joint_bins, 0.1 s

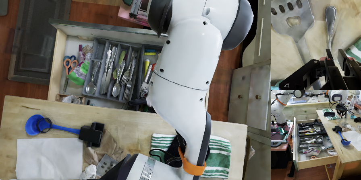R joints -3 43 3 -67 7 116 -61, 777 15 62, 10 15 -98, -84 54 0, 18. Camera 477 -90 751, -3 -1 -100, -28 96 -1

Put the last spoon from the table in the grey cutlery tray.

128 128 128 128 128 128 128 53
